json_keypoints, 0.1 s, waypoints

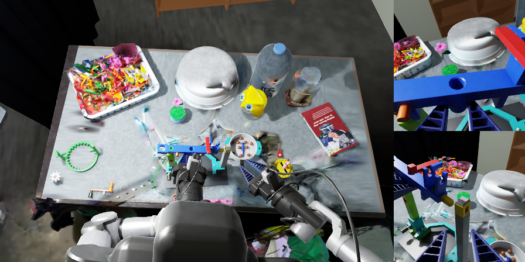R 380 -183 289, 69 69 -22, 70 -71 1, 31. L 418 13 267, 95 4 -31, -2 -98 -20, 24. Camera 39 -12 1326, 40 0 -91, 5 -100 2
{"right": {"points": [296.9, -265.0, 315.8, 362.3, -164.8, 289.0, 398.1, -200.9, 289.5]}, "left": {"points": [303.9, 8.5, 304.6, 417.2, -8.2, 262.8, 418.3, 34.8, 271.5]}}

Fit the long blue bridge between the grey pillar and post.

{"right": {"points": [296.3, -265.7, 315.4, 362.0, -165.7, 288.5, 397.2, -201.2, 289.0]}, "left": {"points": [311.7, 8.9, 304.2, 425.4, -1.1, 264.1, 426.1, 28.5, 270.1]}}
